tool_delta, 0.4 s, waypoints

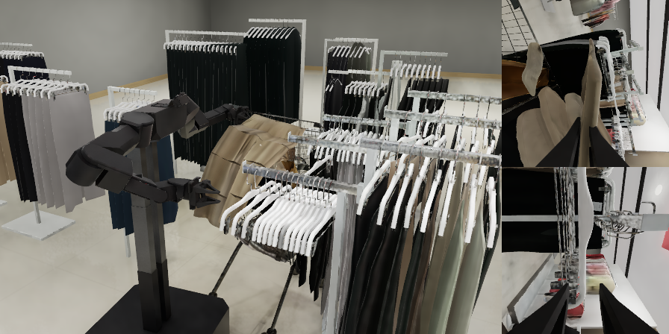R -116 607 1369, 92 -1 -39, -1 -100 0, 31. L -2 620 2499, 85 20 -49, 4 -95 -31, 8. Camera 1793, 0 34 94, 100 0 0

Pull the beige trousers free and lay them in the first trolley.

R500500500500500500501 L500491518496495493492
